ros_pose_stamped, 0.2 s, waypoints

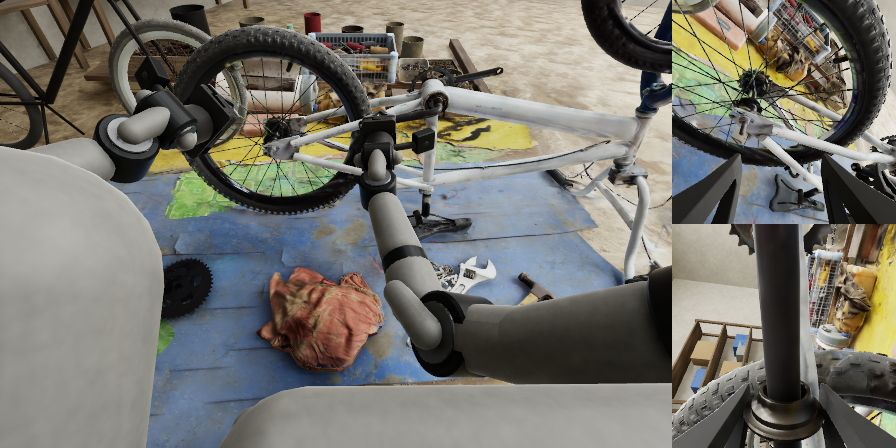R 747 -40 419, 99 -11 0, -2 -13 -99, 43. L 617 261 507, 92 -17 -34, 10 -74 66, 50. Base. Camera 63 58 794, 70 1 -72, 0 -100 -1
right_pose: {position: {x: 0.7472, y: -0.0396, z: 0.4188}, orientation: {x: -0.504, y: 0.497, z: -0.556, w: 0.436}}
right_gripper: {position: 0.0428}
left_pose: {position: {x: 0.6170, y: 0.2608, z: 0.5065}, orientation: {x: 0.783, y: 0.239, z: 0.510, w: 0.266}}
left_gripper: {position: 0.0496}
base: {forward: 0.0000, left: 0.0000, turn_left: 0.000}

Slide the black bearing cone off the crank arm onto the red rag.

right_pose: {position: {x: 0.7464, y: -0.0280, z: 0.4161}, orientation: {x: -0.501, y: 0.498, z: -0.557, w: 0.437}}
right_gripper: {position: 0.0365}
left_pose: {position: {x: 0.6173, y: 0.2609, z: 0.5078}, orientation: {x: 0.782, y: 0.238, z: 0.511, w: 0.266}}
left_gripper: {position: 0.0497}
base: {forward: 0.0001, left: 0.0000, turn_left: -0.001}
